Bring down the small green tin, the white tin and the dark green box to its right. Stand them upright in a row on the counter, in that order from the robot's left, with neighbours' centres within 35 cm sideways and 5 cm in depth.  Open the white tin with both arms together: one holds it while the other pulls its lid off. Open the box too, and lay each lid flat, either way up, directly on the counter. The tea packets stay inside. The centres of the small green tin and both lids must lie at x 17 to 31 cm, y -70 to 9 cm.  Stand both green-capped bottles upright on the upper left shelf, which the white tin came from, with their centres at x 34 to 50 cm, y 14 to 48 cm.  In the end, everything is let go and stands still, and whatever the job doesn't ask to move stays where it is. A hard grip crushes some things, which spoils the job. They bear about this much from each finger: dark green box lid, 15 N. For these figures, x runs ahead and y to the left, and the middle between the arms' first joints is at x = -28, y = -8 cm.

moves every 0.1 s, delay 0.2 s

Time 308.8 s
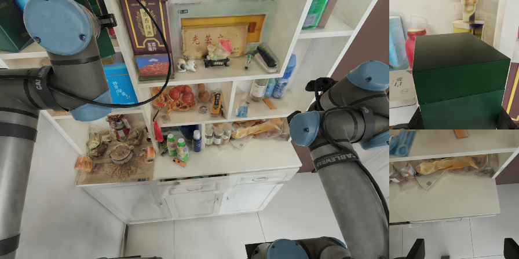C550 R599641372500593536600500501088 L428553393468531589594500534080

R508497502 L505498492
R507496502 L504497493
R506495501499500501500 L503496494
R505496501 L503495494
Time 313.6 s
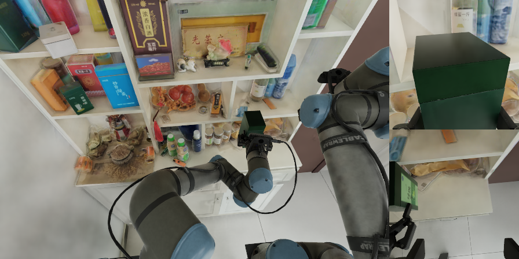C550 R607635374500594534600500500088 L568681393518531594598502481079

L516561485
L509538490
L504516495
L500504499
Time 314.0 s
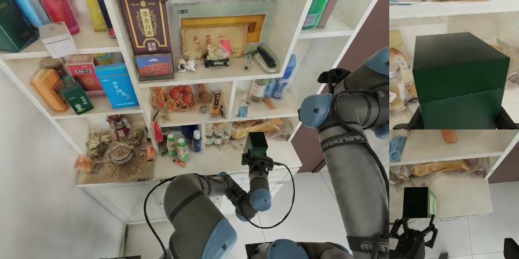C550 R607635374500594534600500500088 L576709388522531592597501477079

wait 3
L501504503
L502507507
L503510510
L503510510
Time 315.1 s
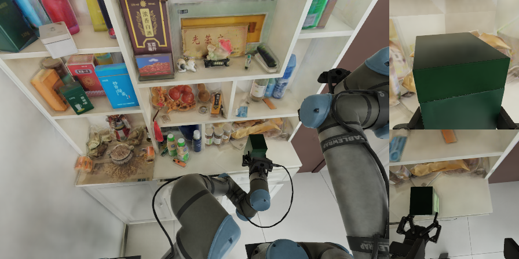C550 R607635374500594534600500500088 L578717391522531592597501477079

L500509502
L500508501
L500506500
L500506500
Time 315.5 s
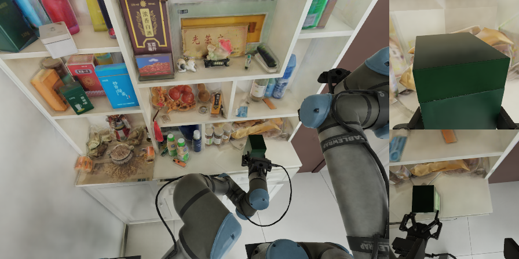C550 R607635374500594534600500500088 L578720393522531592597501477079

L501503500
hold
L501501500500501500514
L500501500500500500508
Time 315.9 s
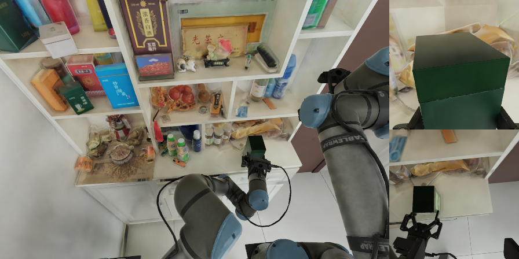C550 R607635374500594534600500500088 L578721393522531592597501477079

L500501500500500500508
L499501500500500500506
hold
hold
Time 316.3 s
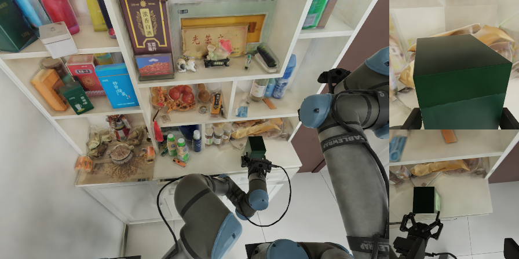C550 R607635374500594534600500500088 L578721393522531592597500477087

hold
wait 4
L499498496
L498497491
L497494487
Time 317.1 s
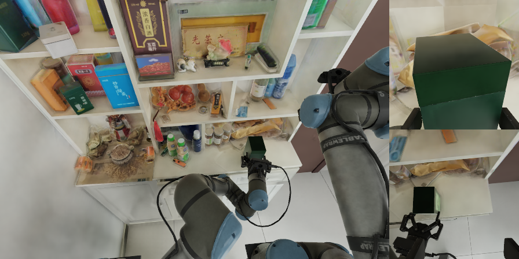C550 R607635374500594534600500500088 L578722392522531592597501476087

L498492487
L498493491
L499494492
L499494491
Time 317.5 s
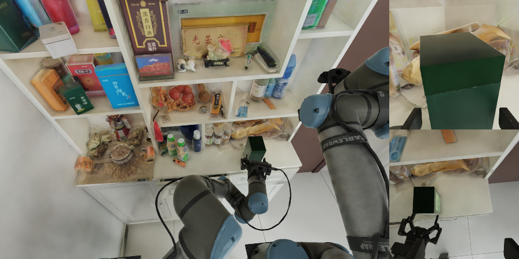C550 R607635374500594534600500500088 L577721389522531592597501476087

L499493490
L498491490
L498489489
L498486489
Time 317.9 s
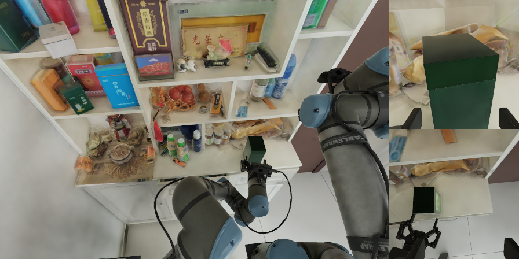C550 R607635374500594534600500500088 L576719385522531592597501476087

L498485490
L498486492
L499488493
L500492495
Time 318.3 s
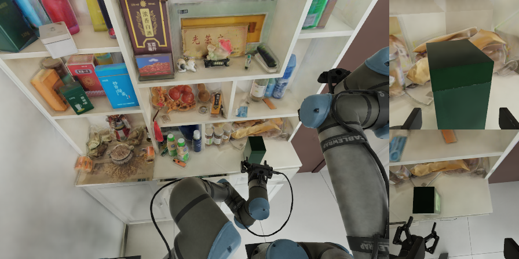C550 R607635374500594534600500500088 L575715382522531592597501476087

L501495498
L501498499
L501498500
L500498500
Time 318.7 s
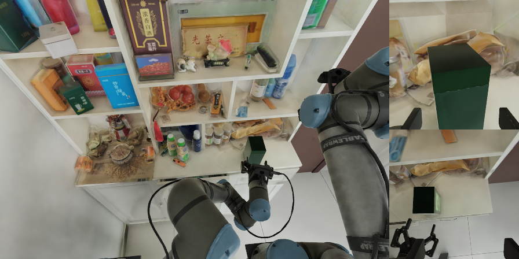C550 R607635374500594534600500500088 L575713381522531592597501476087

L500498500
L500498499
L501498499
L500499500
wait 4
L495493503500499501500
L482475511499497502500
L461451519498495503500
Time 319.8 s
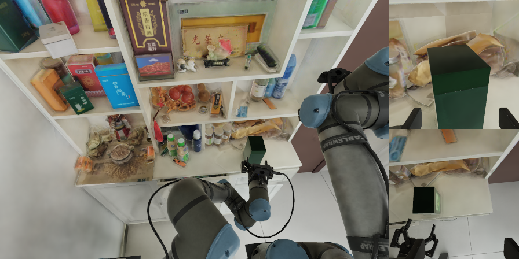C550 R607635374500594534600500500088 L575713381522531592597501476087

L441433524498493504500
L428425522497492505500
L422428517497491506500
L423436509497492505500
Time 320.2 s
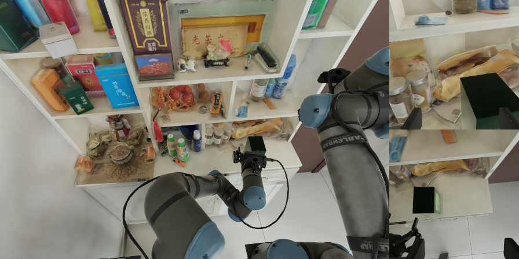C550 R607635374500594534600500500088 L559695387515534593598504483087

L435452503497494504500
L456470500498496503500
L481488499
L495498499
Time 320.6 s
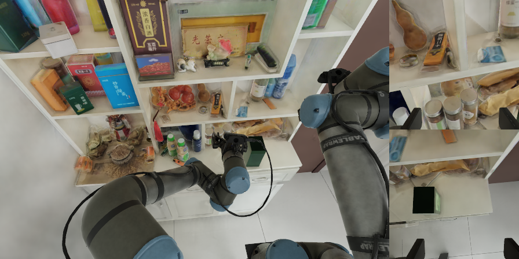C550 R607635374500594534600500500088 L532671390503539592599510492087

hold
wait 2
L491491507500498500500
L465464525500495499500
L426425544501491497500
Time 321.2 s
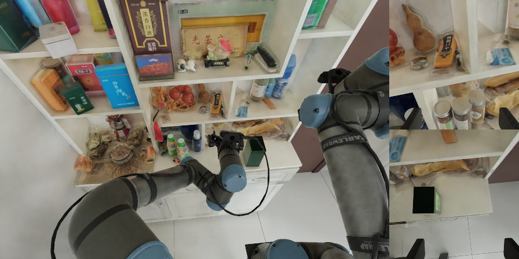C550 R607635374500594534600500500088 L530670390502539592599511493087

L388392550501487496500
L419423531501491497500
L404415519502489497500
L383403504502488497500
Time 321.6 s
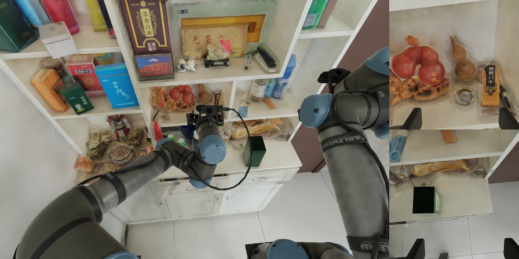C550 R607635374500594534600500500088 L502644403493538592600507505087

L397413500503489498500
L408423481503490498500
L410427468503490499500
L421436471502491499500
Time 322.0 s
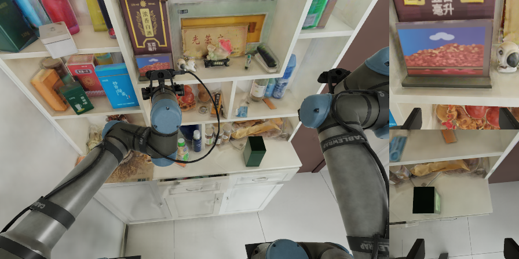C550 R607635374500594534600500500088 L466613404481536591598504518087

L448456472502494500500
L468473480501496499500
L473476483501496499500
L495495496
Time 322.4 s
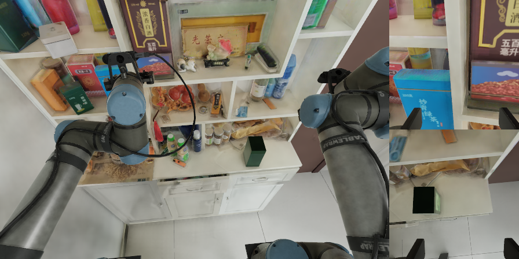C550 R607635374500594534600500500088 L441593393472534590596503528087

hold
hold
hold
L489492502500498500500
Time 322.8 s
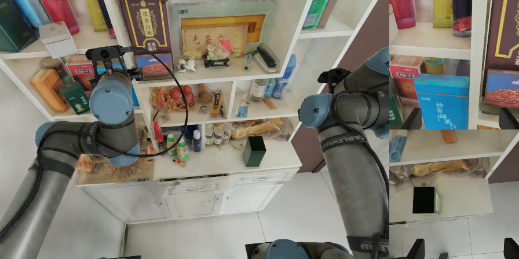C550 R607635374500594534600500500088 L437589390471534589595502531087

L463471504500493500500
L431446502500487499500
L413432494500484499500
L417435486500485498500
L442454486500489499500
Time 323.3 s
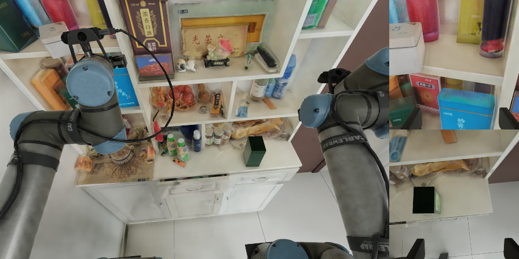C550 R607635374500594534600500500088 L421576390461534586591501541087

L473479493500495499500
L494496499
hold
hold
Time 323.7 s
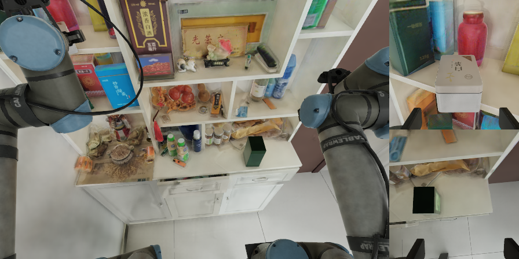C550 R607635374500594534600500500088 L402561386452534581586500551087

hold
R497507505
R489525518
R478550533
R467572542
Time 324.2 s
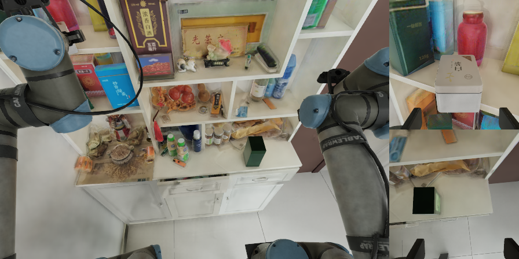C550 R606636375500594534600500500088 L402561386452534581586500551087

R458587542
R452594534
R451593523
R456583512
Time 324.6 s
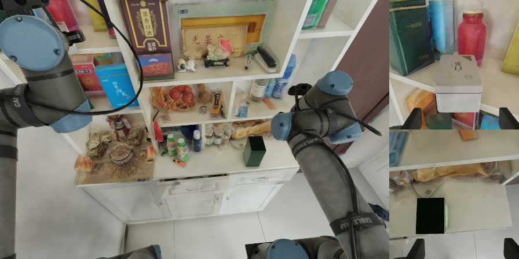C550 R593663389500594534600500500088 L402561386452534581586500551087

R466566504
R479542500
R490518499
R497504499
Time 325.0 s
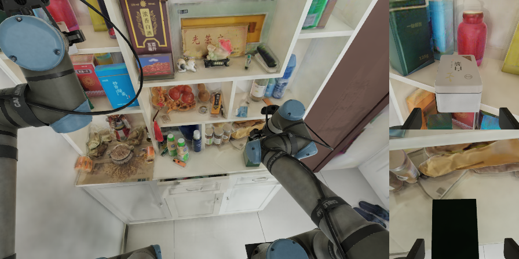C550 R578693393500594534600500500088 L402561386452535581586500551087

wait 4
R500503501 L497503504
R500506501 L495506507
R499509502 L493508510
R499510502 L494508511
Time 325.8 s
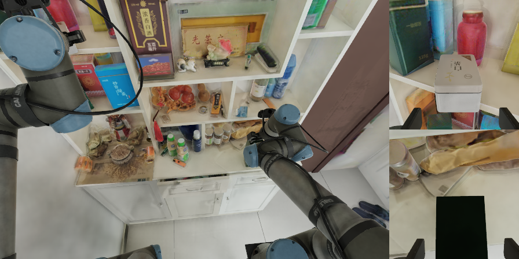C550 R577694393500594534600500500088 L402562387452535581586500551087

R499510503 L493509511
R500510503 L493509511
R500510503 L493509511
R500510503 L493508511
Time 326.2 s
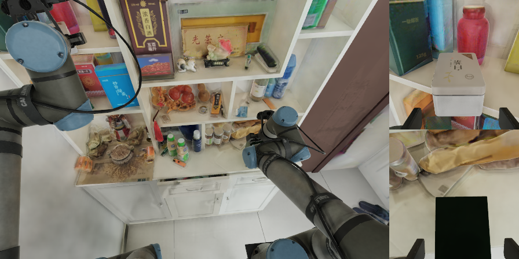C550 R577698394500594534600500500088 L399566391452535581586500551087

R500510503 L493508511
R501510503 L493508512
R501510503 L493507512
R501510504 L492506512
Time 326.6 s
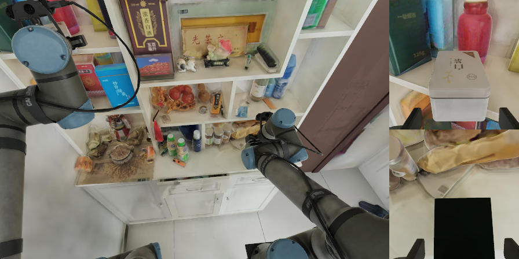C550 R577701395500594534600500500088 L397568394452535581586500551087

R500510504 L492505512
R500510504 L492505513
R500509503 L492504513
R500507502 L492504512
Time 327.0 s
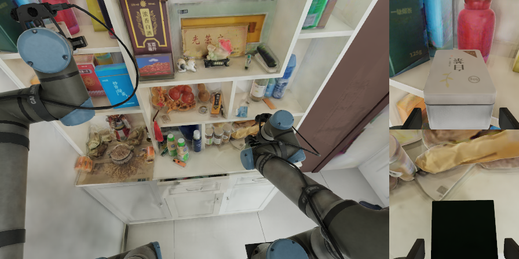C550 R577705396500594534600500500088 L394571399452535581586500551087

R501504501 L495502508
R501504501 L495501506
R501504502 L495501507
R500505502 L495502508
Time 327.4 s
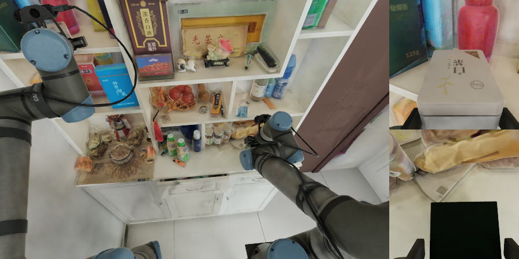C550 R577707397500594534600500500088 L392573403452535581586500551087

R500505502 L495501508
R500504501500499500495 L497500504
R500502501500499500495 L498499502
R500501500500499500495
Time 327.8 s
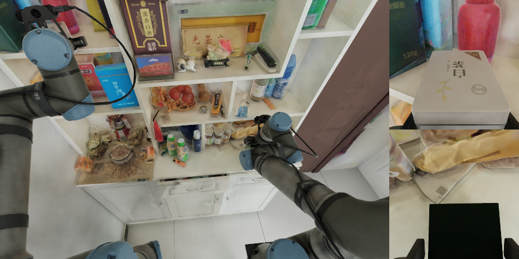C550 R577709397500594534600500500088 L390574406452535581586500551087

hold
hold
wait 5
R500500500500500500492 L500500500500499500466
R500500500500500500492 L500500500500499500466
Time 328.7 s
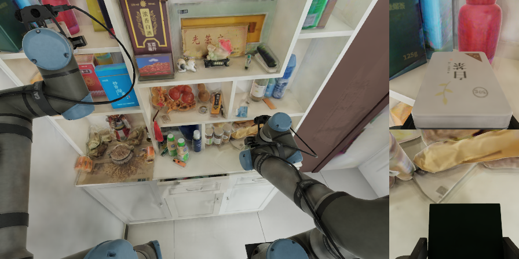C550 R577709397499594534600500501082 L390573406452535581586500551087

R500500500500500500492 L500500500500500500466
L500500500500500500476
L500500499500500500476
L500500499500500500476
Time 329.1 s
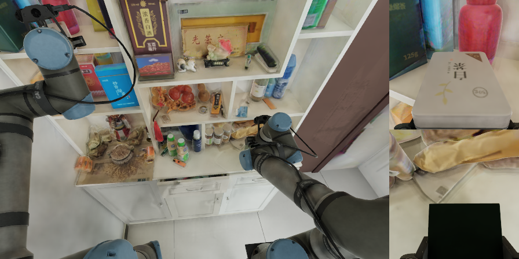C550 R577709397499594534600500501075 L390573406452535580586500552078

hold
hold
hold
hold
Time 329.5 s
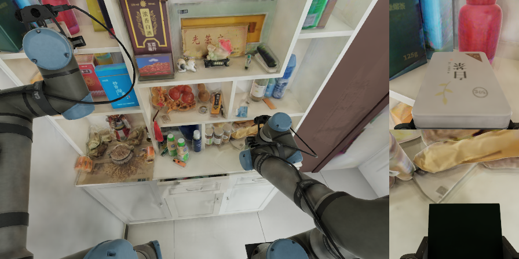C550 R577709397499594534600500501075 L390573406452535580586500551078

R500496500 L500497500
R500491500 L500494500
R500487500 L500491500
R500486501 L500491501
R500486501 L500490501
R500486501 L500490501
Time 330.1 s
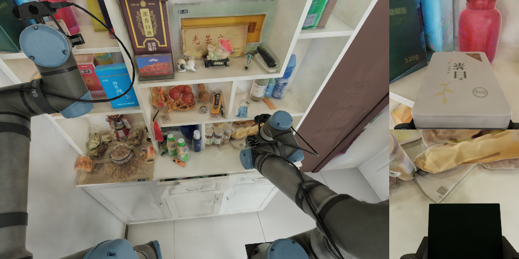C550 R577706397499594534600500501075 L390571405452535580586500552078

R500487501 L500492501
R500488501 L500494501
R500492501 L500496501
R500496500 L500498501
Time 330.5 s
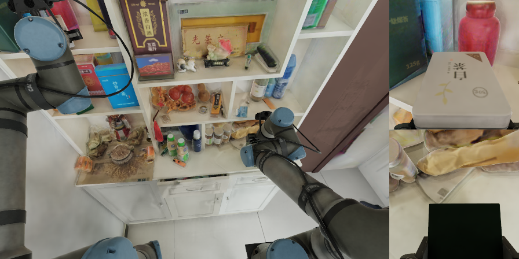C550 R577702397499594534600500501075 L390568405452535580586500552078

hold
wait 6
R517499506502501500500
R557497517506504500500
R596495522509505500500
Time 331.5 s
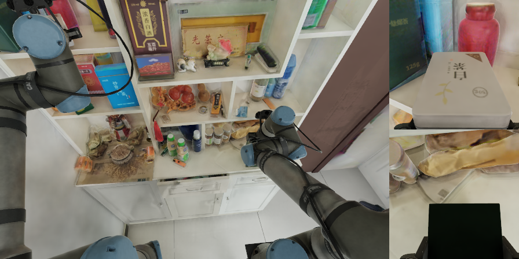C550 R577700398499594534600500501075 L390567405452535580586500552078

R592495516509505499500
R550497507505502499500
R512499502
hold
